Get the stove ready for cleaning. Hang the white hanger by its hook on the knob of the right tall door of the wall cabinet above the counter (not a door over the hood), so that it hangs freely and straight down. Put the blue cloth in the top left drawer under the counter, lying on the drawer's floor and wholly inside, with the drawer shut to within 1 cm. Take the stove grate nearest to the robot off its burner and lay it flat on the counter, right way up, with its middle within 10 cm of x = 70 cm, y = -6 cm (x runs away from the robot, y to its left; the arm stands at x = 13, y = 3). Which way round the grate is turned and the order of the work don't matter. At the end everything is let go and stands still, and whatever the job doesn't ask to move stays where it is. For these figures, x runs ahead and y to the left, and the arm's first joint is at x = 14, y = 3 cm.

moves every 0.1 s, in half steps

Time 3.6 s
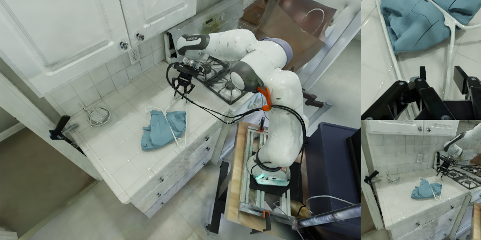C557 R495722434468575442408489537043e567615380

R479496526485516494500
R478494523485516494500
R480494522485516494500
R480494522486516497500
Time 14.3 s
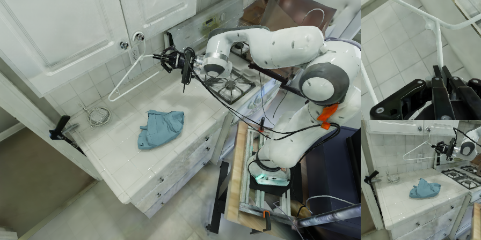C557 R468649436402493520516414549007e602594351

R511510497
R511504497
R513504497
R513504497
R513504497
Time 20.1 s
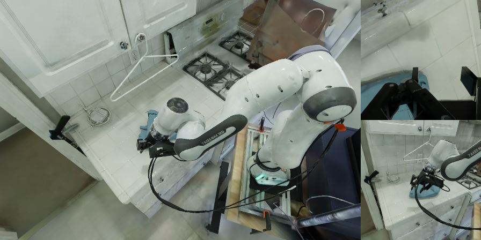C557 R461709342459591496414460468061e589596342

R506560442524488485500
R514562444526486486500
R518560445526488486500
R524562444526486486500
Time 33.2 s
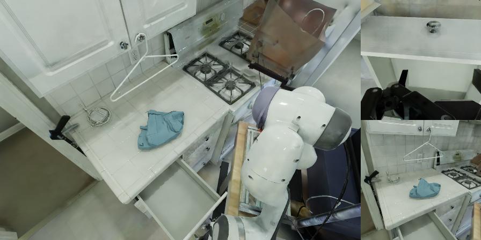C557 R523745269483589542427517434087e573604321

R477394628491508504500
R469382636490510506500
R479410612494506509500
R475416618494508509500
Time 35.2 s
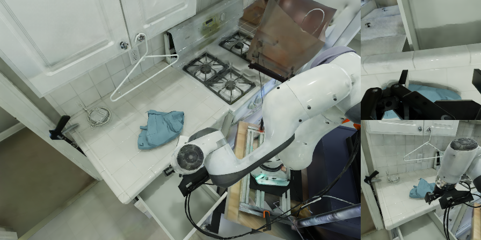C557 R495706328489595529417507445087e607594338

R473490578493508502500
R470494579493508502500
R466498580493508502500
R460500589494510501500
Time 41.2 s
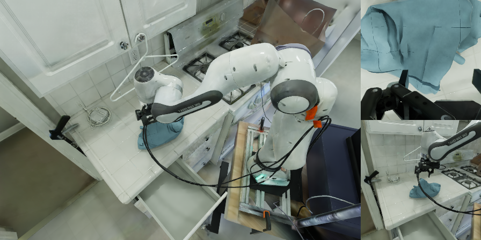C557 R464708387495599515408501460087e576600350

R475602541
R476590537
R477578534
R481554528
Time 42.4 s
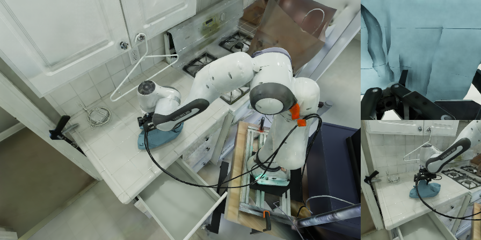C557 R462728391494599515408500461087e566606354

R488526524
R488520524
R490518522
R490518522
R490518522
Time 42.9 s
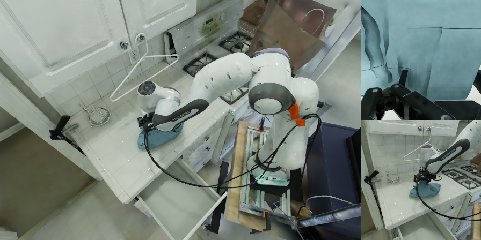C557 R461729391494599515408500461087e565606354

R490518522
R493516521
R496512517
R499510512
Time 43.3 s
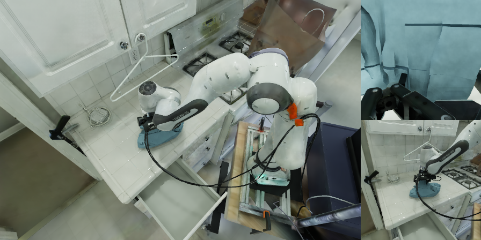C557 R460730393492599515408499460087e564607354

R500508508
R499506504
R500506502
hold
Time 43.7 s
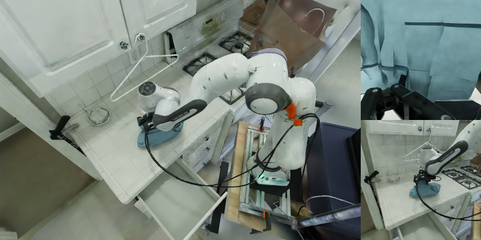C557 R460730394492598516409499459087e563607355

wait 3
R504498499
R504498499
R504498499
R504498499
R504498499
R504498499
R504498499
R504500499500500498460
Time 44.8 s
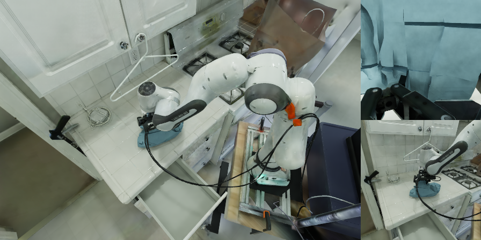C557 R460731394492598516409500459086e563607355

R502500499500500498460
R504502499500500498460
R505506497499502498460
R501506494498500500460
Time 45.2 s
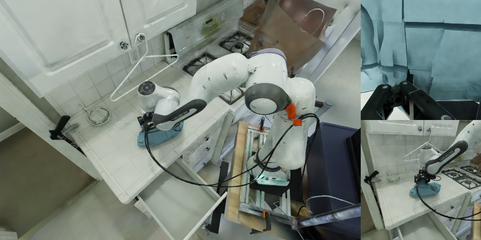C557 R460730395493598516409500459072e563607355

R501504494498500500460
R501504494498500500460
R501502494
R507478487
R513454481
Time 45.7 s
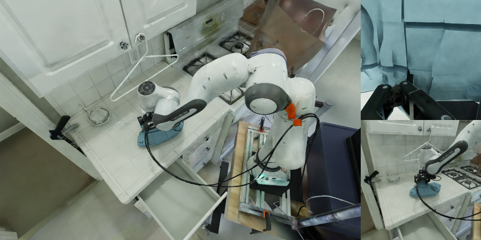C557 R460730395493598516409501459072e564607355

R522428462500496500490
R526406443500492502490
R533382415499484504460
R540362396501478504460
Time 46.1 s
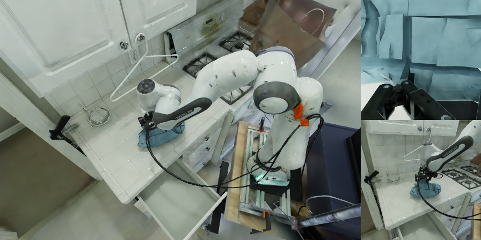C557 R463722389495599515410502456070e569604353

R534384418501482506460
R540378413501480506460
R544376412501478506490
R547366400501476506490
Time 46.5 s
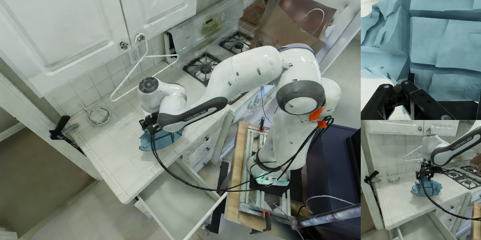C557 R468709377494599515415503448070e580598348

R534388418500482508490
R538384412498480508490
R527416439498486508490
R519438455498490508490
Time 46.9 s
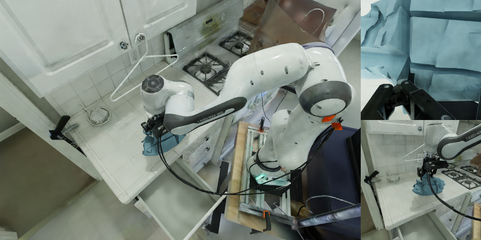C557 R473697368493598516419504441070e590595345

R509458471496496507490
R505470479496498507490
R500474482496498507490
R498472481496498507490
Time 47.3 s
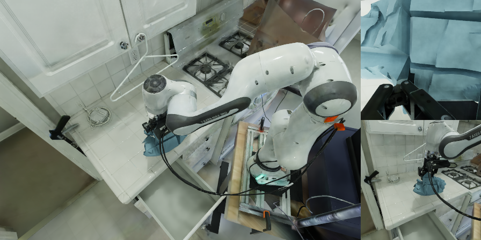C557 R474695367492598516420503440070e593595345

R498474481496498507490
R499480485497498505490
R500488490
R501498496
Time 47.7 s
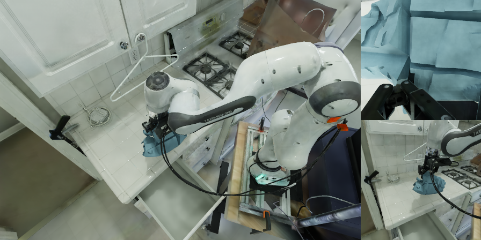C557 R474692364490598514420500439070e595595344

hold
R496506501
R495504503
R493502502
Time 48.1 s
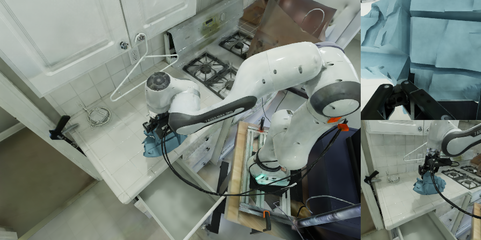C557 R474692364490598514420500439070e596594344

R493502502
R493502502
R493502502
R493502502
R493502502
R493502502
R495500503
R495498503
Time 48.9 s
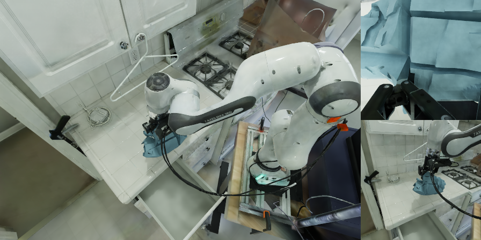C557 R474693364490598514421500439070e595595344

R497496503
R498496501
hold
hold
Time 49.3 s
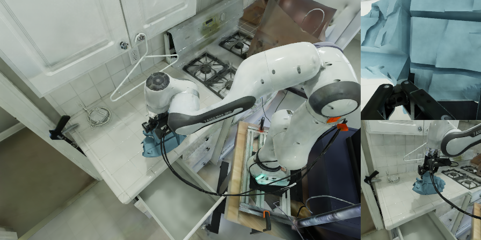C557 R473692364489598514421500439069e595595344

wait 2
R510502478500496500490
R515504454500490500490
R524506426500484500490
R532508403500478500490
R540508395500476500490
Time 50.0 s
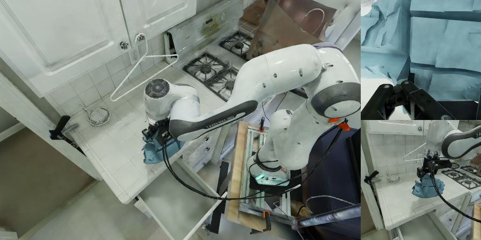C557 R473693358489599513424501435069e595595343

R546506394500476502490
R549504399500476502490
R549504401499476504490
R542502428501482504490
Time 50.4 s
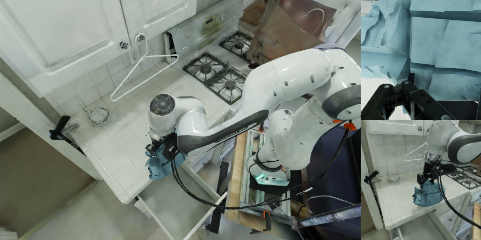C557 R478694341489599511433501425069e599594342

R540502428501482504490
R541504424501482504490
R542506411499480504490
R538504427500484502490
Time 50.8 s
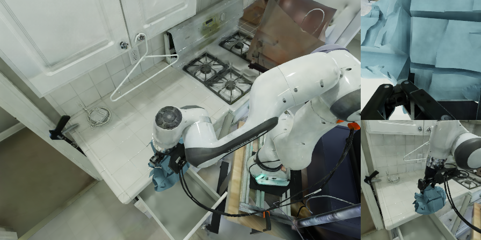C557 R481695329487599510440501420069e602594340

R541506426500482502490
R541506426500482502490
R544508414499478504490
R537506431501484504490
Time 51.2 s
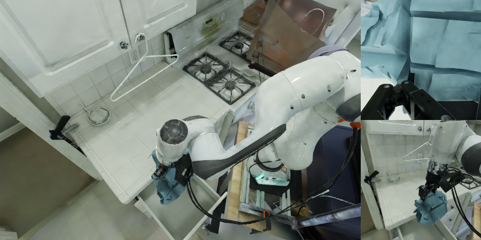C557 R484696318487599509448501415069e604594340

R537518431501484504490
R537528433501484504490
R539538423499482504490
R533532440500486502490
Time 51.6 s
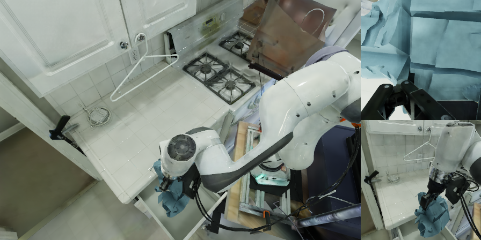C557 R488699308485599508456501410069e604594339

R529550447500488502490
R523566456500490502490
R522584454500492502490
R519570465501494502490
